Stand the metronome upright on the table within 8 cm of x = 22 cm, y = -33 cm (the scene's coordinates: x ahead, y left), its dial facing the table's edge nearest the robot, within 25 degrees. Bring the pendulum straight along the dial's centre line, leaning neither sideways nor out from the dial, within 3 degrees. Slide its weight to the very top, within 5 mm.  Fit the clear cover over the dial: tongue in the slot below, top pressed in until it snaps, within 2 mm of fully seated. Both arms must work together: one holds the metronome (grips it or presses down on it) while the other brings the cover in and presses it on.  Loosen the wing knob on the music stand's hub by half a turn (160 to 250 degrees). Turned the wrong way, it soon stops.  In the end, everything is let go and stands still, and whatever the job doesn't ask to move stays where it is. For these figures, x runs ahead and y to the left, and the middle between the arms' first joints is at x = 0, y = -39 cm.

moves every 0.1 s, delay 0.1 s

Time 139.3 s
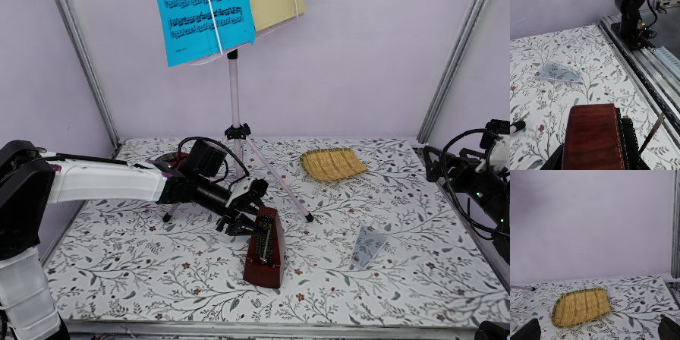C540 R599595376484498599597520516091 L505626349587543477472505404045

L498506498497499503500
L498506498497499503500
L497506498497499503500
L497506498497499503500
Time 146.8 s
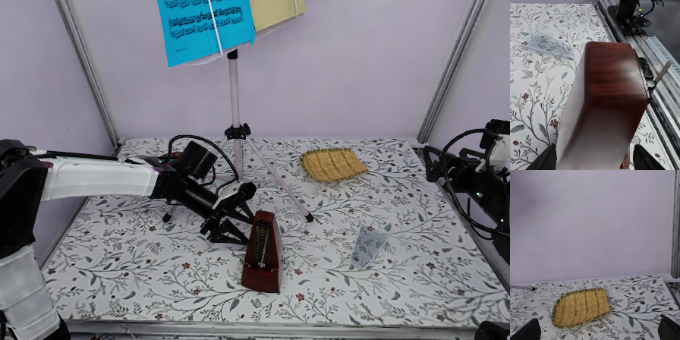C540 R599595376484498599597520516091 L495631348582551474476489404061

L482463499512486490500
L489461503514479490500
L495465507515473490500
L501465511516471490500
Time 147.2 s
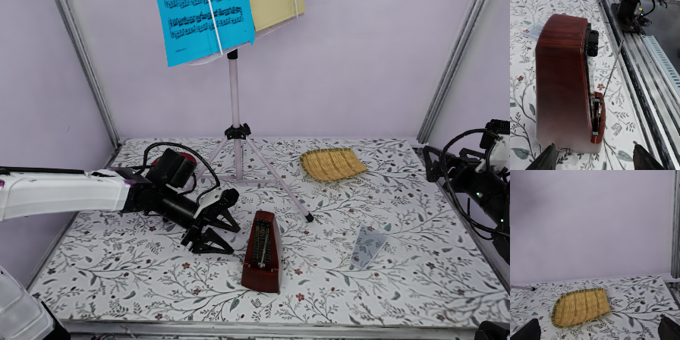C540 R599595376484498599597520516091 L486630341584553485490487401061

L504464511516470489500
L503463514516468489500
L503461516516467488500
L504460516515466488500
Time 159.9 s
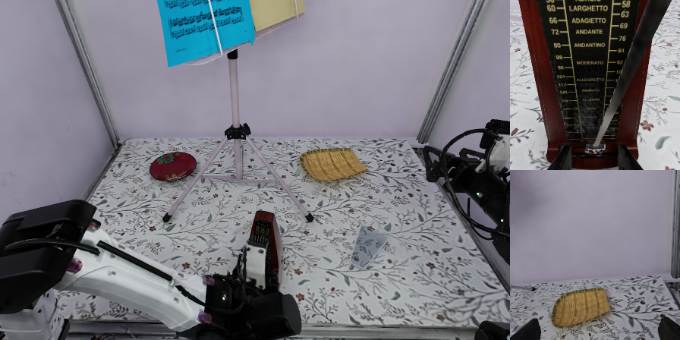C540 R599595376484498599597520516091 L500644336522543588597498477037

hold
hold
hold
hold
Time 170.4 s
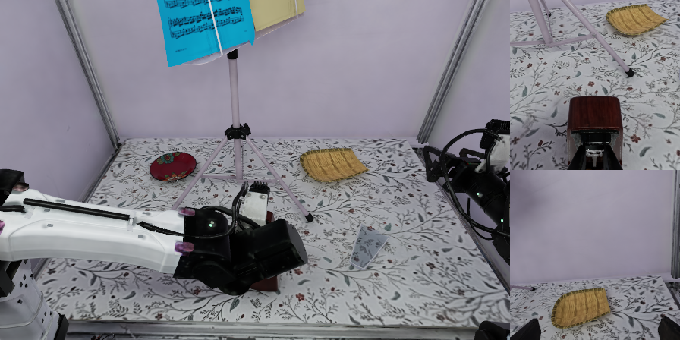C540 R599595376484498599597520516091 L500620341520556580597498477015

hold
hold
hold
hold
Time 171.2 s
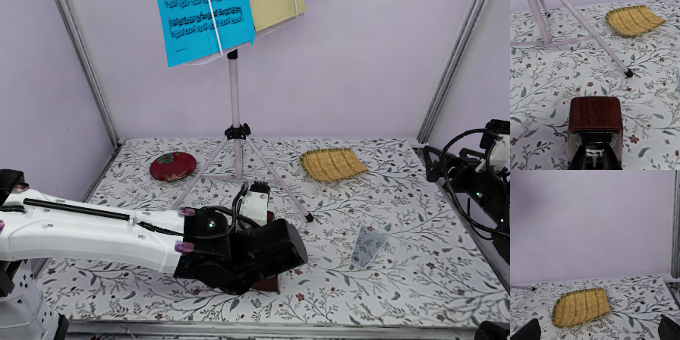C540 R599595376484498599597520516091 L500620341520556580597498477015

hold
hold
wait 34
R486502507496495503500 L500500499500500500519
R473503514493489505500 L500500499500500500519
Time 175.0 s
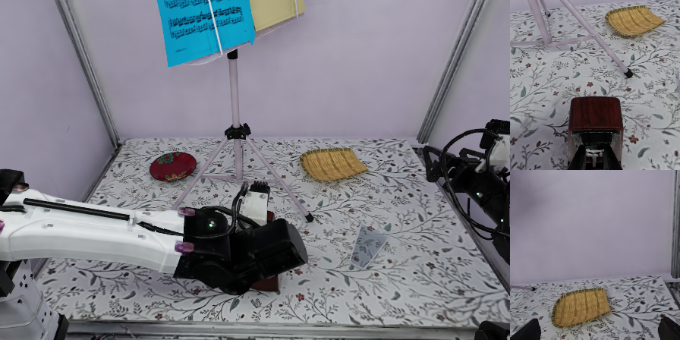C540 R599595376484498599597520516091 L500620341520556581597497478019

R472503514492489506500 L499500499500500501514
R468499516492487507500 L496499486502500502515
R465503517489486509500 L493498473504500502514
R468498513492487508500 L491497474505500502509
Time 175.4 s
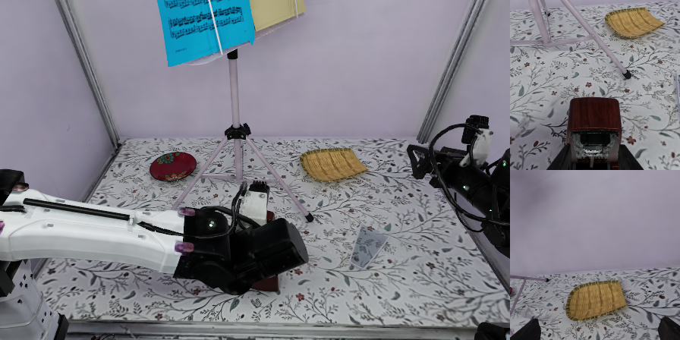C540 R590597381472505596593526526091 L501620339521556580597494478046

R465500515491486509500 L488495469507499503514
R464503515489485509500 L482493471509497503514
R468502513491486508500 L480493478509496504509
R465501514490485509500 L482493488508497504500
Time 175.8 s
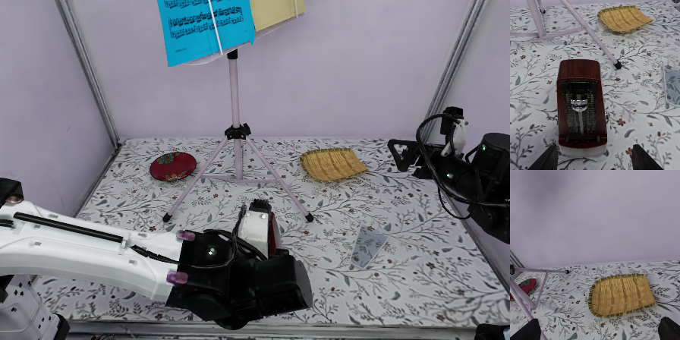C540 R580598387459511590587535535091 L501620328524553582597494476059

R463502514489484509500 L485494498507497504500
R466499512491486508500 L487494504506497504500
R463501513490485509500 L488494505505497504500
R462502513489484509500 L489495505505498504500
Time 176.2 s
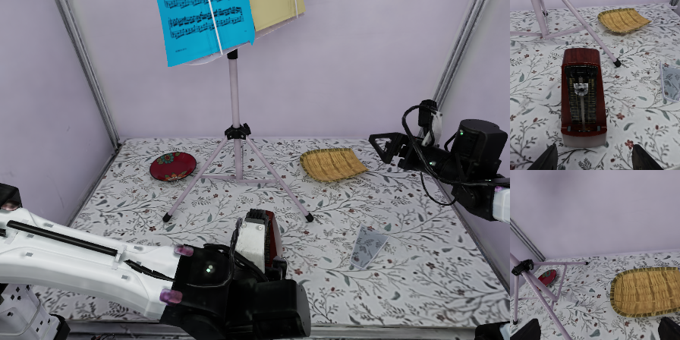C540 R570600391447515583579544542091 L500619326523551583597494476059

R467500512490486508500 L490495505505498504500
R464501513489485509500 L491495504504499503500
R462502512488484509500 L493497503503499503500
R466501510490486508500 L495498502
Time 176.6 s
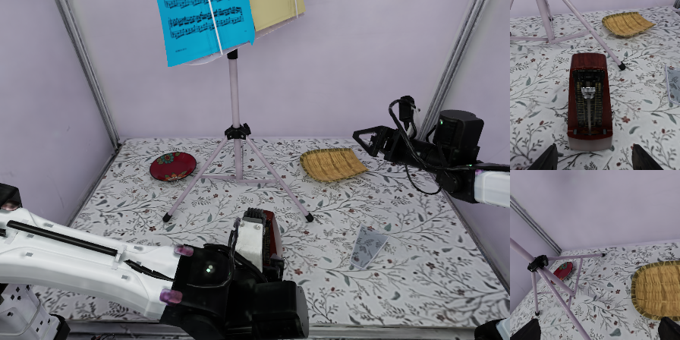C540 R561600397435518574569554548091 L498618327521549585597497477059

R463503511489484508500 L497499501
R462503510488483509500
R467500509490485508500
R464502510489484508500
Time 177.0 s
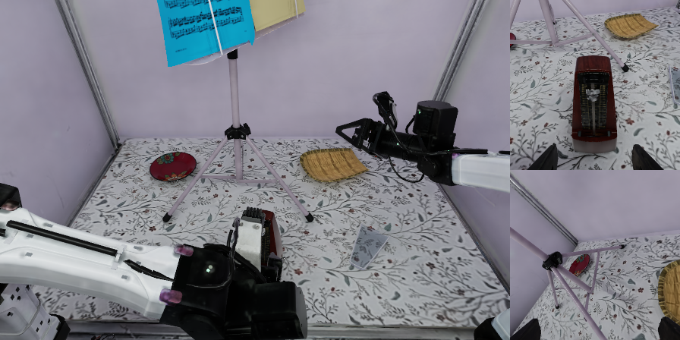C540 R550602403424519563558563551091 L497618327520548585597499478059

R462503509487483509500
R466500509489485508500
R463503509488484508500
R462504508486483508500
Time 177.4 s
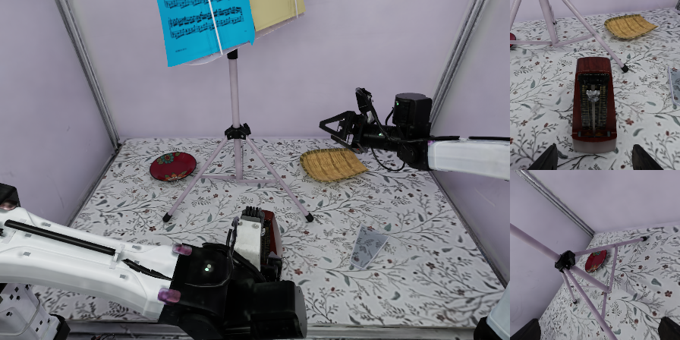C540 R541603407416518551547571552091 L497618327520548585597499478059

R468500507489485507500
R465503508487484508500
R464505507486482508500
R468502507488485507500
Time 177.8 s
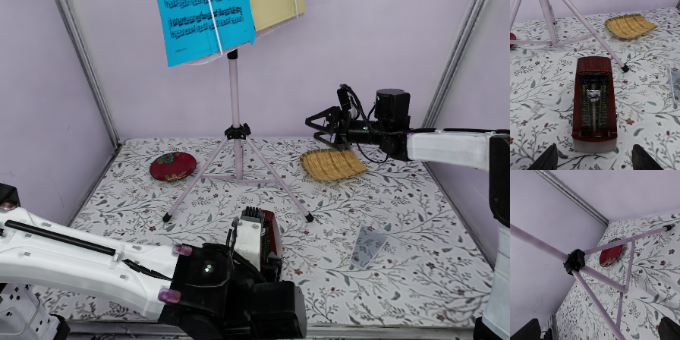C540 R531603412408515537534579552091 L497618327520548585597499478059

R464505506487483507500
R462506504485482507500
R467501505488485507500
R465506502486484507483
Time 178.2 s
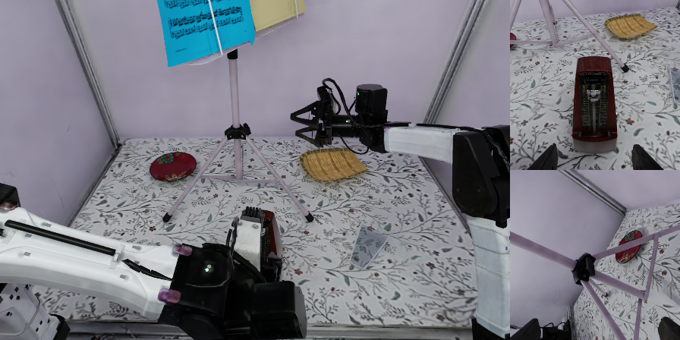C540 R520604417403510523521585549091 L497618327520548585597499478059

R466507499486485506483
R465503501488485506489
R475502498491488504500
R479501496492490504481
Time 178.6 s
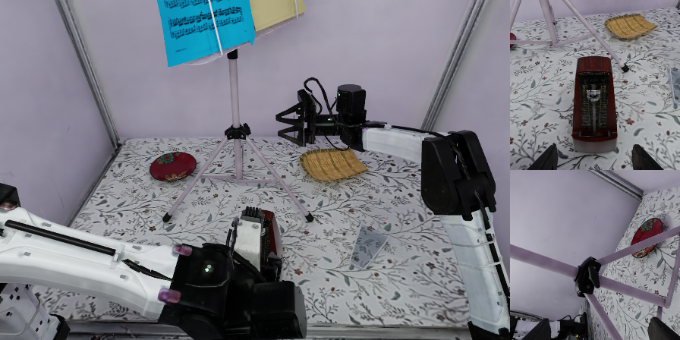C540 R510607419401507510510590542074 L497618327520548585597499478059

R483499496493491503481
R482498498494492504488
R482500498494492503500
R484503497494493502500
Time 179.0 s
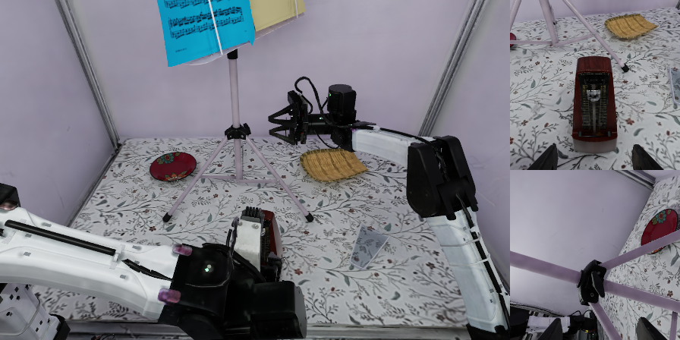C540 R506606419400504504505592538056 L497618327520548585597499478059

R486502497495494502500
R488501497496494502500
R489500498496494502500
R488500498497495502500
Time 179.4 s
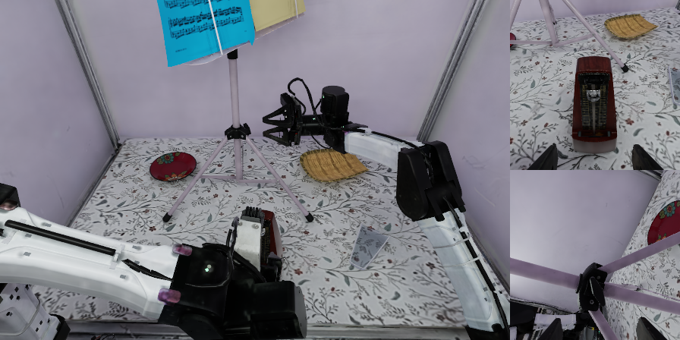C540 R502607420400502499501594535056 L497618327520548585597499478059

R491501497497496501500
R493502496497497501500
R496500496498497500500
R497500497
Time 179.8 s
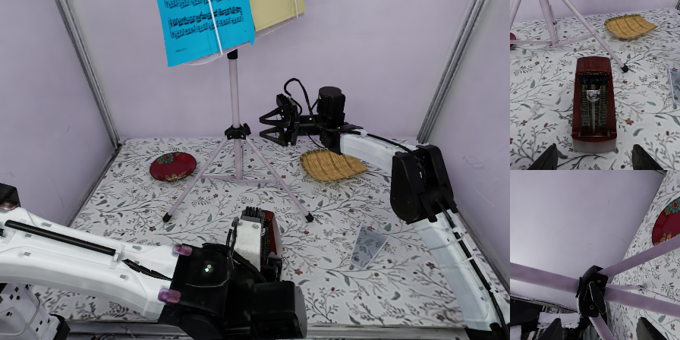C540 R500607420400501497500595533056 L497618327520548585597498478059

R497500498
R497502498
R498504498
R498505498
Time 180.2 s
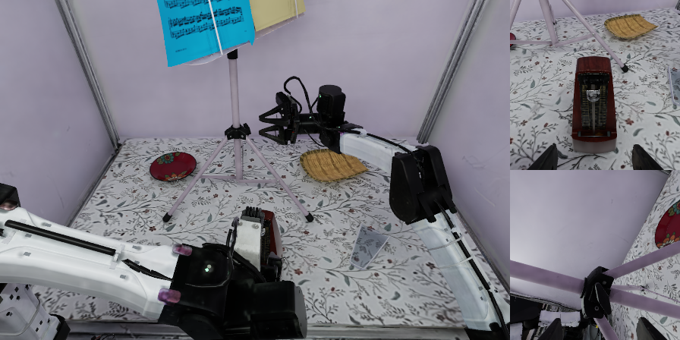C540 R500607419400500496499594534056 L497618327520548585597498478059

R499504499
R499503500
hold
hold
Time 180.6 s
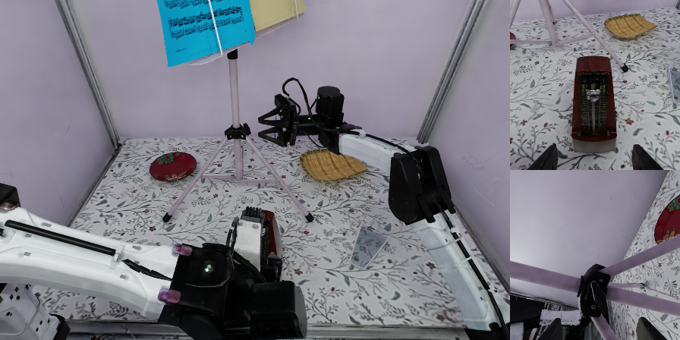C540 R500608419400501495499595532056 L497618327520548585597498478059

R500498500
R501497500
R501497500
R500497500
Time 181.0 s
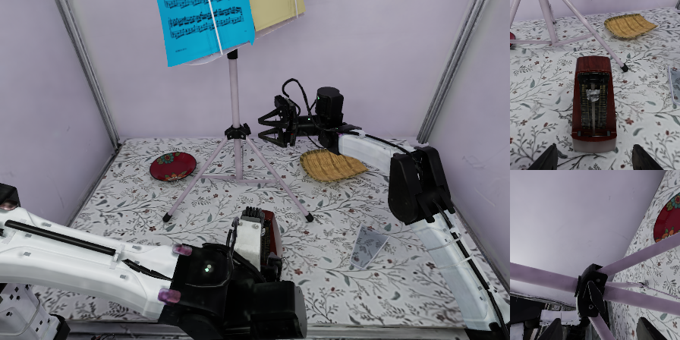C540 R500608419400501495499595531056 L497618327520548585597498478059

R500497500
R501497500
R501498500
R500497500
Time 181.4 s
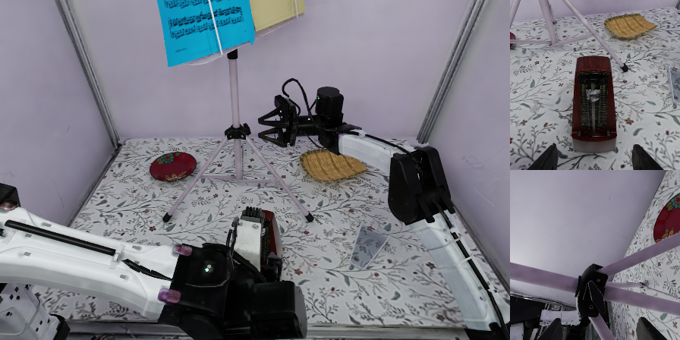C540 R500608419400501495499595531056 L497618327520548585597498478059

R500498500
R500498500
R500498500
R501498500
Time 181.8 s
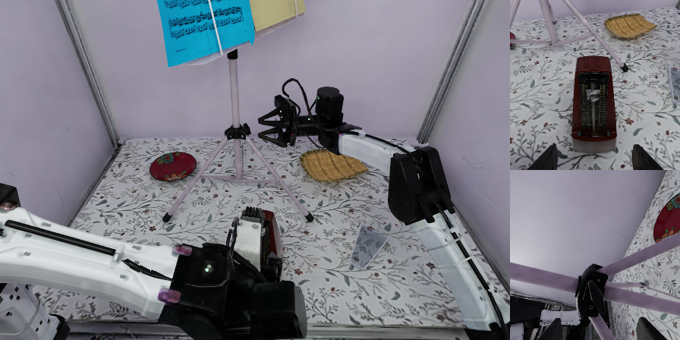C540 R500608419400501495499595531056 L497618327520548585597498478059

R500498500
R500498500
R500498500
R500498500
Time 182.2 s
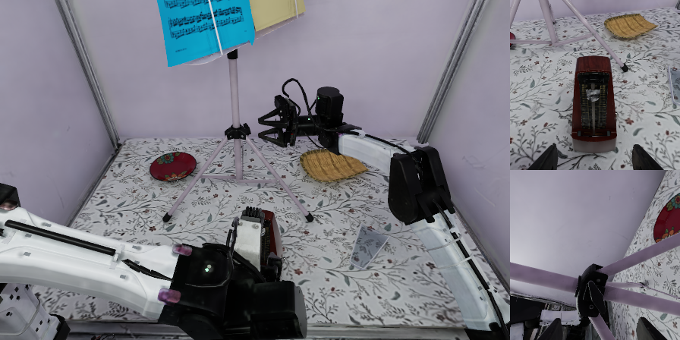C540 R500608419400501495499595531056 L497618327520548585597498478059

R500498500
hold
R500498500
hold
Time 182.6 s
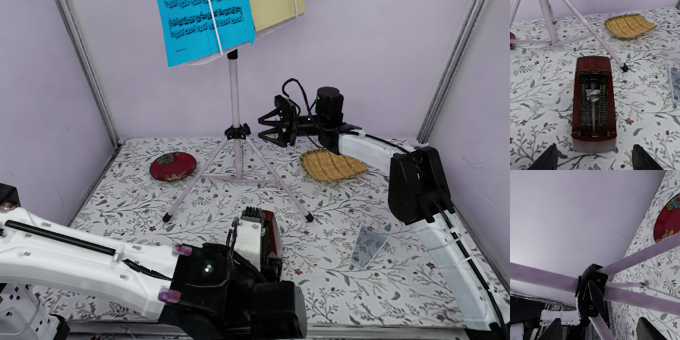C540 R500608419400501495499595531056 L497618327520548585597498478059

hold
hold
hold
hold
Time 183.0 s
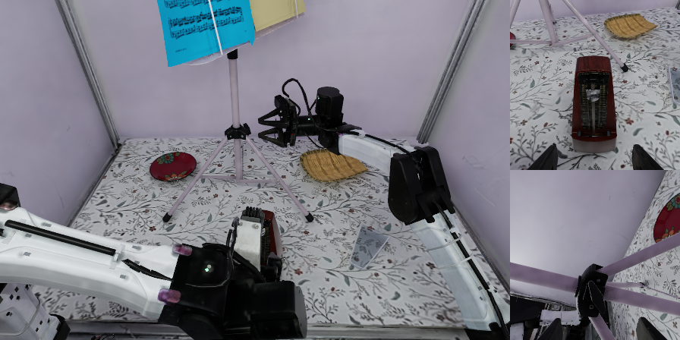C540 R500608419400501495499595531056 L497618327520548585597498478059

hold
hold
hold
R501498500
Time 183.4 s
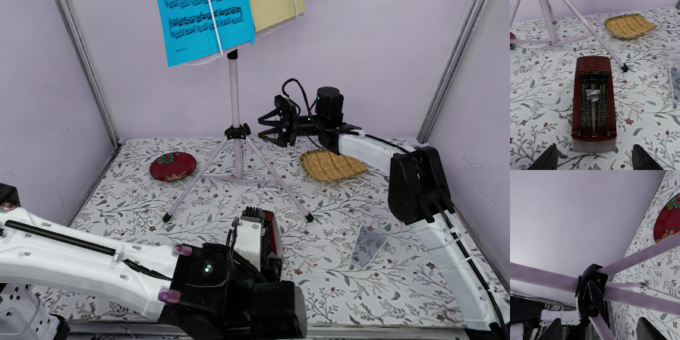C540 R500608419400501495499595531056 L497618327520548585597498478059

hold
hold
hold
hold
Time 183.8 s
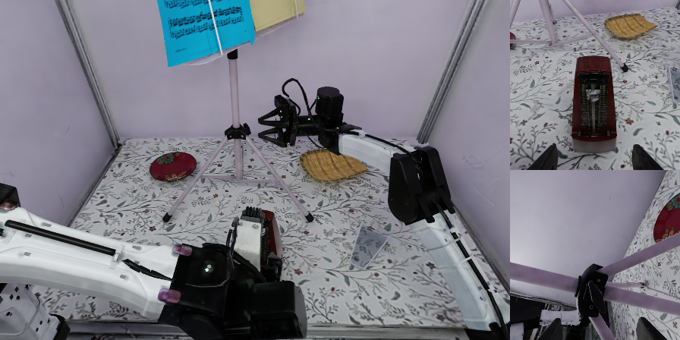C540 R500608419400501495499595532056 L497618327520548585597498478059

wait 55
R493500500
R487500500
R484500500
R485503500
R485515502497501499500
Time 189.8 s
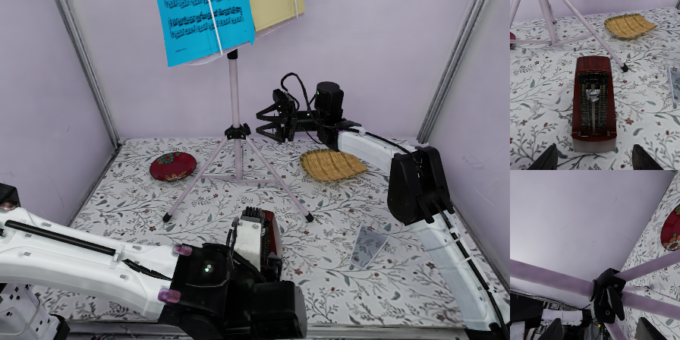C540 R497601417400499494496593537056 L497618327520548585597498478059

R487525506494501498500
R487527508494502497500
R486527508494502497500
R485528507494502497500
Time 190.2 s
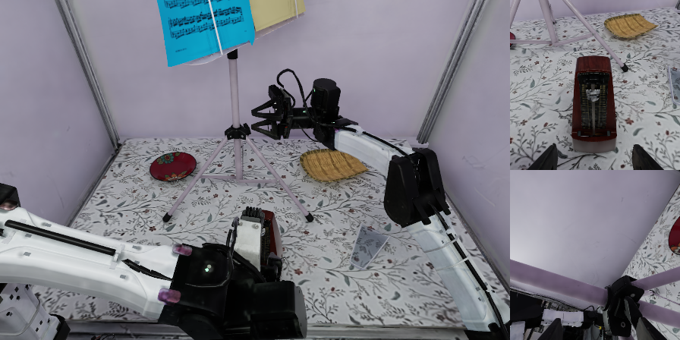C540 R494600417400498494496593537056 L497618327520548585597498478059

R486528507494501497500
R488529506494501497500
R490529505494500497500
R491529503493500497500
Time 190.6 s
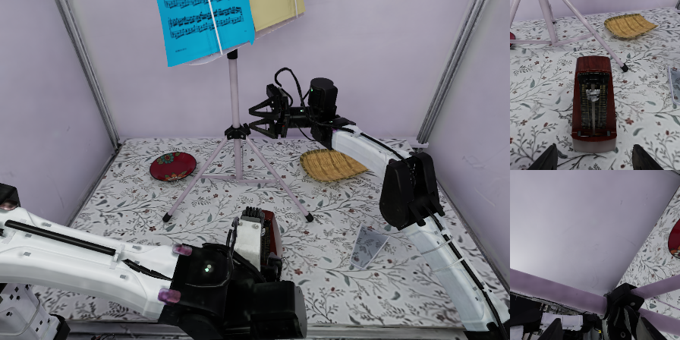C540 R493600418400498495496593537056 L497618327520548585597498478059

R491529503494500497500
R491529503494500497500
R492527502495500497500
R493520500496499498500
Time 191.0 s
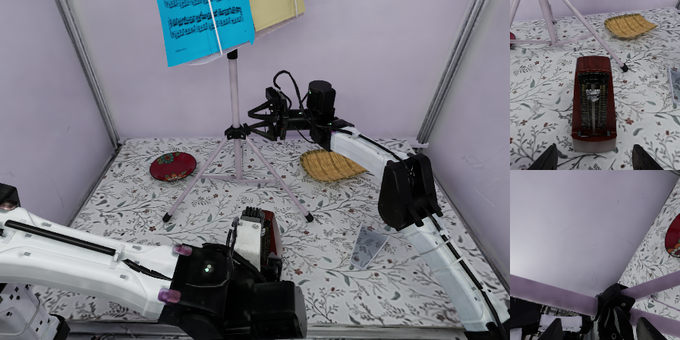C540 R492604418400499495498594535056 L497618327520548585597498478059

R499507502
R505496504
R505492504
R504494503
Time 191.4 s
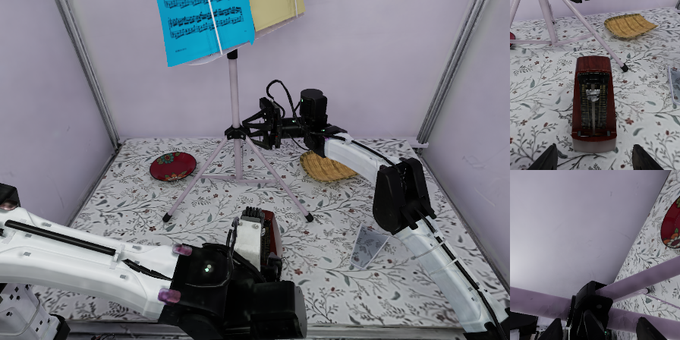C540 R489609417400501493499595531056 L497618327520548585597498478059

R504495503
R504497503
R504499503
R504499502
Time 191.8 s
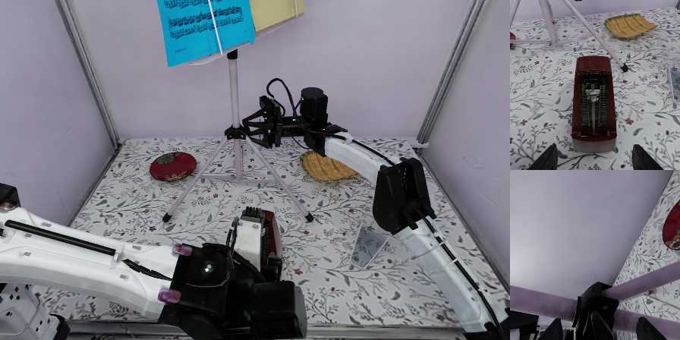C540 R489608417400501493498595532056 L497618327520548585597498478059

R503499502
hold
hold
hold
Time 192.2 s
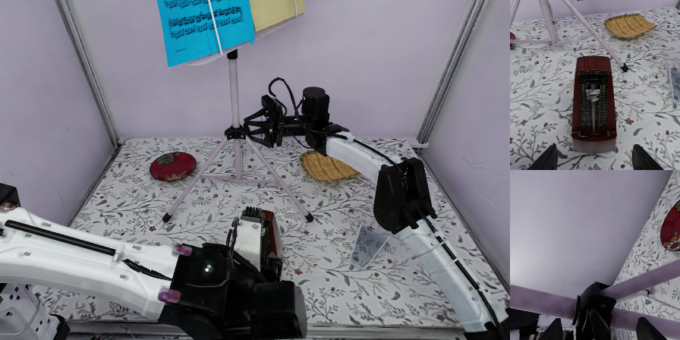C540 R490608418400501494499595532056 L497618327520548585597498478059

hold
hold
hold
hold
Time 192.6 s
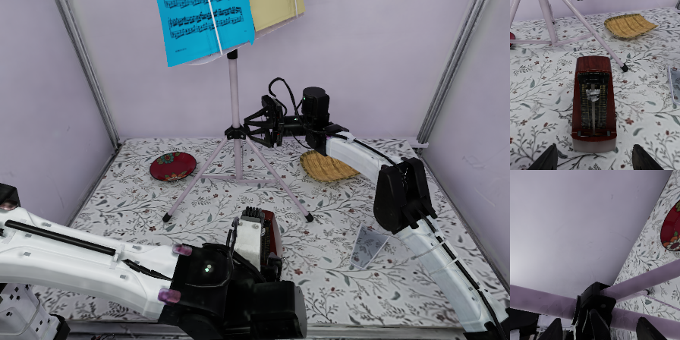C540 R490608418400501494499595532056 L497618327520548585597498478059

hold
hold
hold
hold
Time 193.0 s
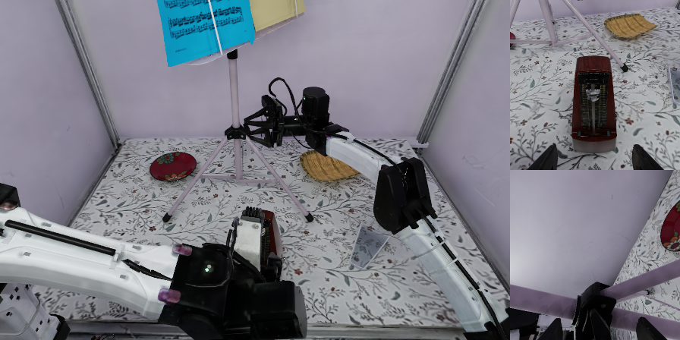C540 R490607418400501494499595532056 L497618327520548585597498478059

hold
hold
hold
hold
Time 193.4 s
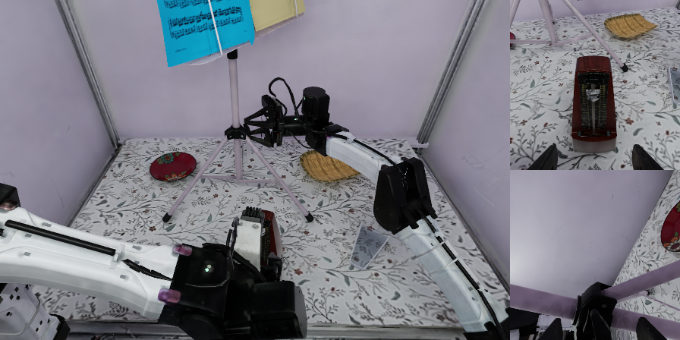C540 R490607418400500494499595532056 L497618327520548585597498478059

hold
hold
hold
R499500499520500501495
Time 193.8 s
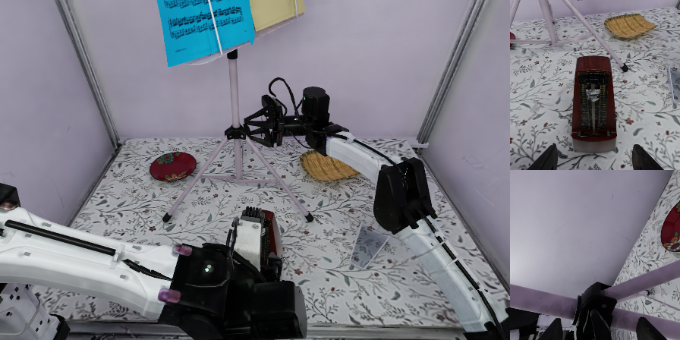C540 R490607418400500494499595532056 L497618327520548585597498478059

R499500499541500502495
R499499499538500502494
R500497499528500502494
R499497499515500501494
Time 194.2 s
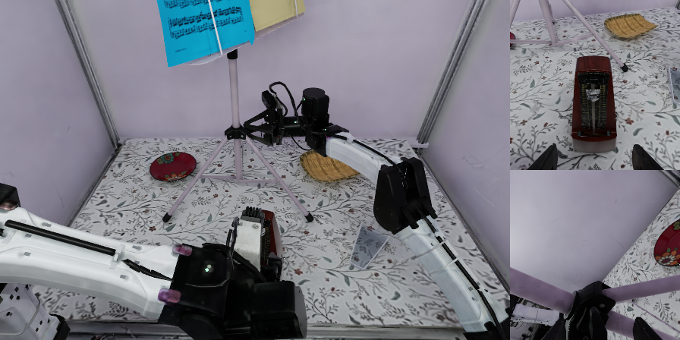C540 R490608418400501494497582557048 L497618327520548585597498478059

R500497499509500501494
R499497499505500500494
R499498498503500500494
R499498498501500500494
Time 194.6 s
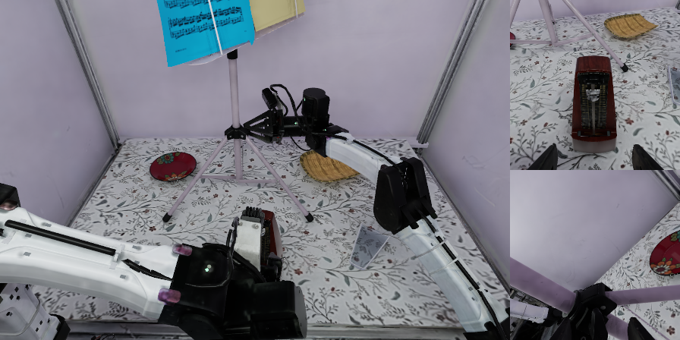C540 R490608419400500495497577564041 L497618327520548585597498478059

R500499498499500499494
R500497498499499500494
R500493498500500500494
R500492498501499501494
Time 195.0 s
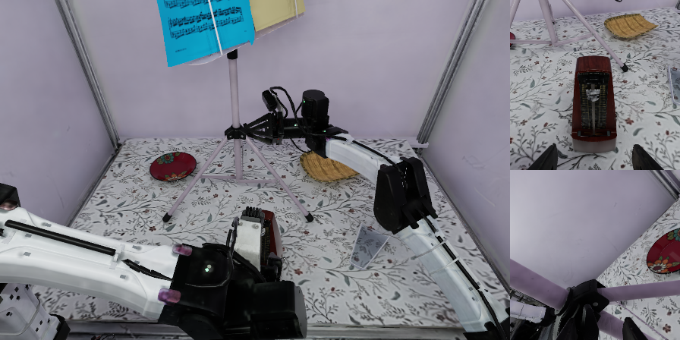C540 R490610419400501495498578563033 L497618327520548585597498478059

R500492498501499501494
R501492499501500501494
R500492498501500501494
R500492499501500501494
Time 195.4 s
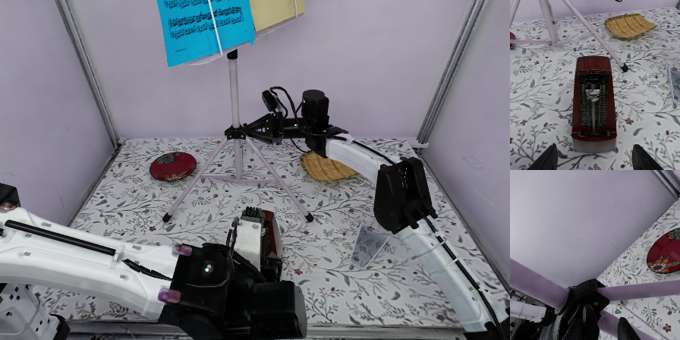C540 R490609419400501495498578563025 L497618327520548585597498478059

R500493499500500500494
R501496500500500500494
R500499500500500500494
R500500500499500500494
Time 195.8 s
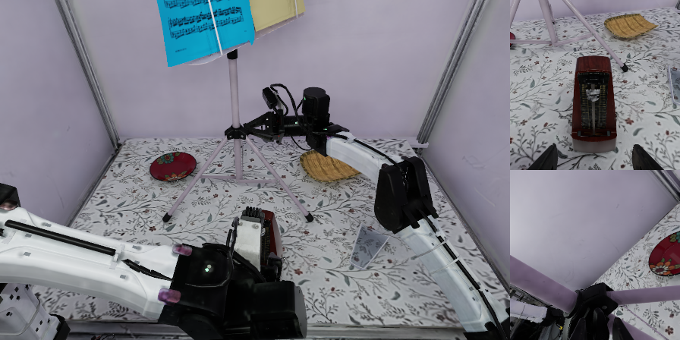C540 R490607419400501495497577564017 L497618327520548585597498478059

R500501500499500500494
R500501500500500500495
R500500500500500500495
R500500500500500500495
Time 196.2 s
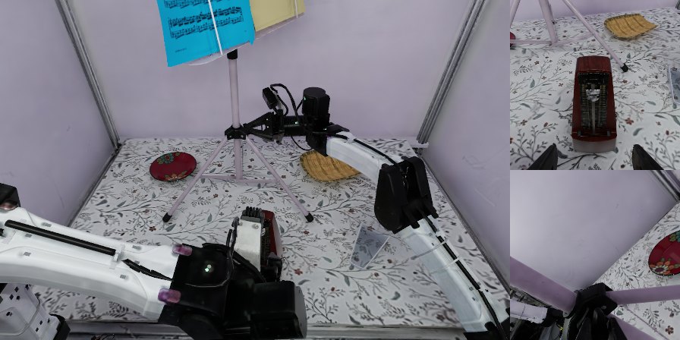C540 R490608419400501495497577563011 L497618327520548585597498478059

R500500500500500500495
R500500500500500500495
R500500500523500501507
R500500500546500503500
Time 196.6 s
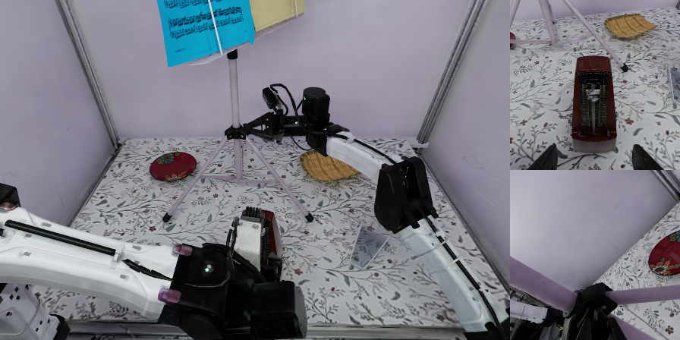C540 R490608419400501495497577564011 L497618327520548585597498478059

R500500500567500504500
R500500500579500504500
R500500500585500505500
R500501500588500505500
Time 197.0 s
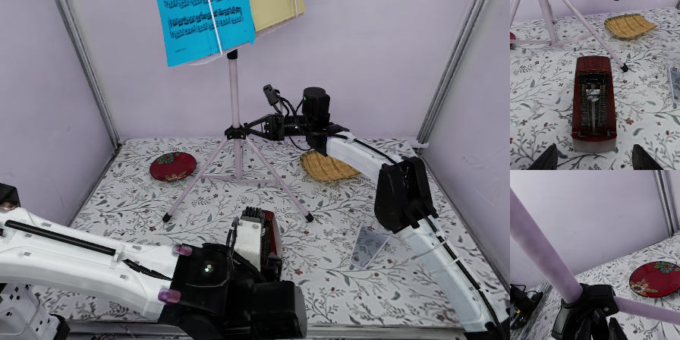C540 R490607418400501494495526596012 L497618327520548585597498478059

R500501500589500505507
R500501501589500505500
R500501501590501505500
R500501502590501506500
